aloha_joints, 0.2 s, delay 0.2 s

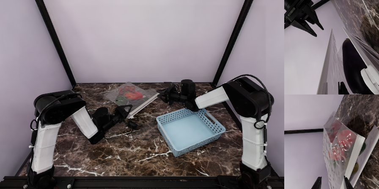R joints 30 118 63 39 -29 82, 458 -87 131, 55 80 -23, -14 -19 -97, 29. L joints -41 121 36 84 1 117, 361 82 108, 75 -66 -2, 28 35 -89, 13. Camera -180 8 658, 77 1 -64, 0 -100 -1
[-0.719, 2.109, 0.631, 1.464, 0.014, 2.046, 0.13, 0.527, 2.065, 1.100, 0.689, -0.508, 1.435, 0.31]

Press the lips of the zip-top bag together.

[-0.732, 2.149, 0.627, 1.447, -0.009, 2.050, 0.12, 0.527, 2.065, 1.100, 0.689, -0.508, 1.435, 0.32]
